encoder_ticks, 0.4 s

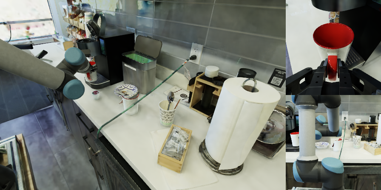R joints -181 -78 124 -168 -47 -48, 549 293 153, 41 68 -61, 86 -51 1, 17. Camera 225 -577 555, 55 63 -55, 75 -66 1
-13,1163,3456,131,1519,1505,17

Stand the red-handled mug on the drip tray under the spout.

18,1169,3479,73,1515,1541,0
